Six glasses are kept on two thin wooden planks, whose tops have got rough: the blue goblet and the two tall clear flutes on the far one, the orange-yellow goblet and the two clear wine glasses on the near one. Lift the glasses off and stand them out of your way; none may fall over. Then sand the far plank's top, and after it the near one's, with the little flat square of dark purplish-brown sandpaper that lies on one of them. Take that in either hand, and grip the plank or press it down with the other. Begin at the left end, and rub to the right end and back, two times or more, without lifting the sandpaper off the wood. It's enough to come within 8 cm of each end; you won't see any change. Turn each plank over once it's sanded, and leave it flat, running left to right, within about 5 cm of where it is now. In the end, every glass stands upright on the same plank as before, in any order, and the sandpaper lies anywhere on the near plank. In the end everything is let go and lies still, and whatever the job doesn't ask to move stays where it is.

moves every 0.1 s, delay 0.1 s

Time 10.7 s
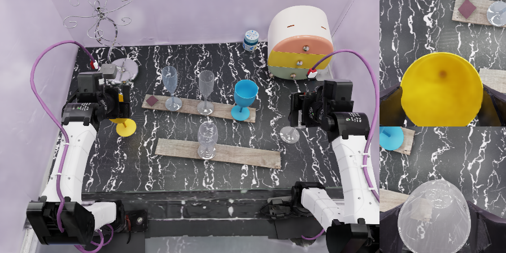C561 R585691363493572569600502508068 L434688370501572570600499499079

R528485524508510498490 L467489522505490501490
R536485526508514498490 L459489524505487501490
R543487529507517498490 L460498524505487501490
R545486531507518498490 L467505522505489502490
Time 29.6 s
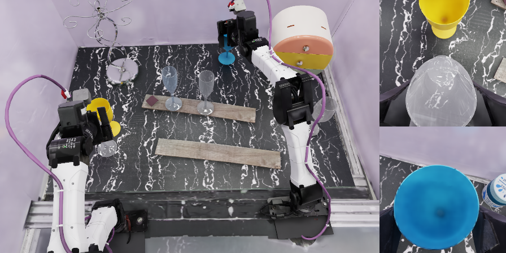C561 R533703465471540587595500531078 L419689347478570568595501530067

R504502504 L479515501501495500490
R504500504 L477520502501495500490
R504500504 L480519503502495501490
R504500504 L489514506503499501490
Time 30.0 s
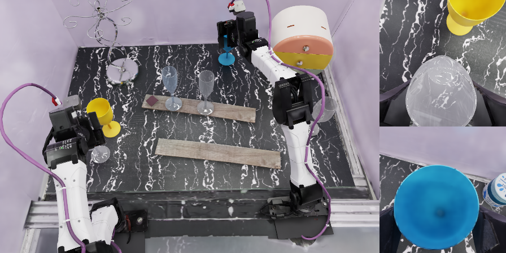C561 R533703465472540587595500531078 L413697345474573563593501537067

R503500503 L495511508504501501490
R502500502 L496507507504501501490
R501500501 L495505507505500501490
L495502506504500501490
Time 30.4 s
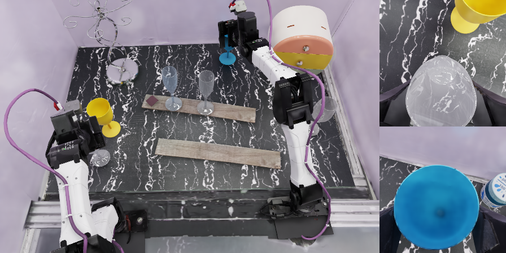C561 R534703466472539588595500530078 L413702346475574563593501536067

L496501506504500501490
L497501506504500501490
L497503505504500501490
L497503504503500501490
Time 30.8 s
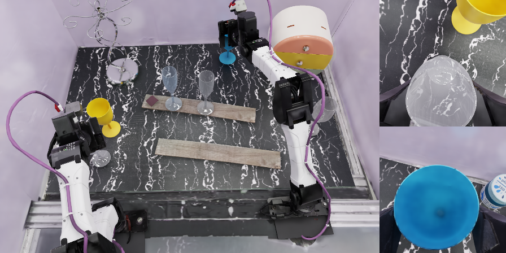C561 R534703466472539588595500530078 L412705346475574563593501536067

L497499504503500501490
L497495505504500501490
L497494505504500501490
L497494504504500501490
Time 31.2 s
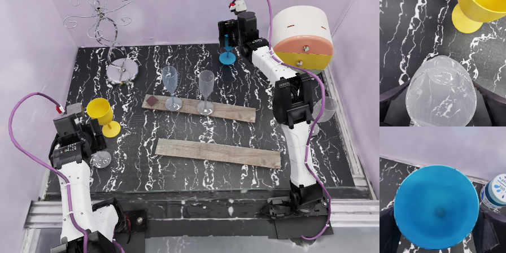C561 R534703466472539588595500530078 L412706346475574563593501536067

L497495504504500501490
L498495503503500501490
L499496502
L500496501
